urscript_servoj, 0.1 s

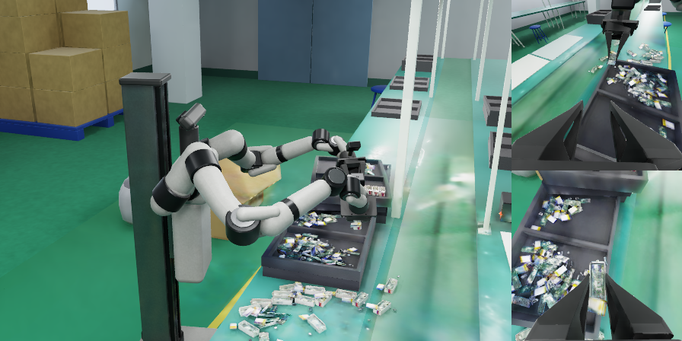R joints -51 40 -34 -108 14 41 -74, 548 -27 163, 2 62 -78, 100 2 4, 23. L joints -19 52 8 -116 32 33 -76, 553 174 202, 23 -87 -44, -97 -23 -5, 40. Torso joints 360. Base. Camera 432 -1569 875, -12 93 -34, 99 12 0
servoj([-0.8964, 0.6969, -0.5912, -1.8841, 0.2420, 0.7192, -1.2838]) # right
rq_move(190) # right
servoj([-0.3344, 0.9058, 0.1415, -2.0247, 0.5624, 0.5677, -1.3298]) # left
rq_move(141) # left
set_torso([0.360])
set_base([0.000, 0.000, 0.0000])

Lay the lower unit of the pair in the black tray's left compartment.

servoj([-0.9214, 0.6297, -0.6064, -1.8244, 0.2084, 0.7182, -1.3010]) # right
rq_move(221) # right
servoj([-0.3534, 0.8905, 0.1127, -2.0150, 0.5458, 0.5562, -1.3332]) # left
rq_move(138) # left
set_base([0.000, 0.000, -0.0004])
